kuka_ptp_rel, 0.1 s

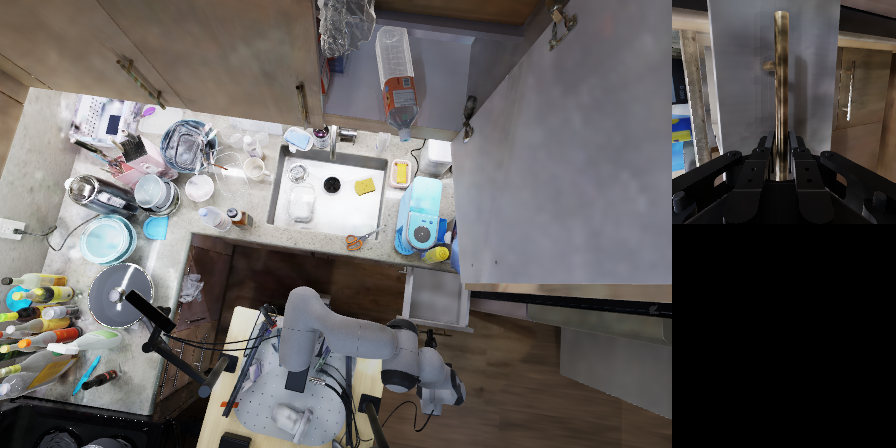R joints -86 79 -26 -82 87 91 -117, 27 -552 -79, 89 4 -46, -46 -3 -89, 11. Camera 162 -82 1532, 17 4 -99, 21 -98 0

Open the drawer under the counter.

PTP_REL {A1 -0.04, A2 -0.06, A3 0.02, A4 -0.10, A5 0.02, A6 0.08, A7 -0.07}
GRIP(0.0)
